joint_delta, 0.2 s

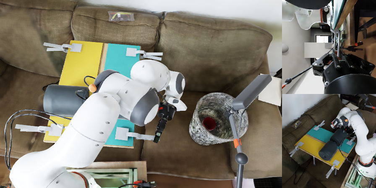R joints -35 64 -9 -80 -19 58 70, 202 -332 519, -92 38 -1, 1 0 -100, 21. Camera 3 -204 1413, 43 -6 -90, -1 -100 6

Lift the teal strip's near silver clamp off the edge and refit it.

R501496500486501505502479
